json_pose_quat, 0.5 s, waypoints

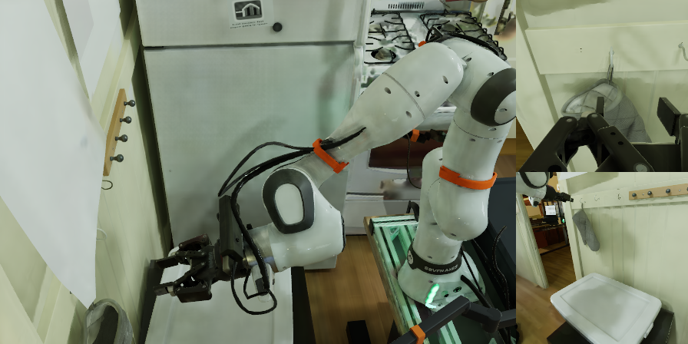R 643 220 697, 96 2 -27, 0 -100 -6, 60. Camera 508 821 1460, -6 -76 -65, -100 8 0
{"arm": {"position": [0.643, 0.220, 0.697], "rotation": [0.026, -0.796, 0.018, -0.605], "gripper": 0.060}}

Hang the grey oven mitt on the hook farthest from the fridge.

{"arm": {"position": [0.641, 0.217, 0.699], "rotation": [0.022, -0.794, 0.028, -0.607]}}
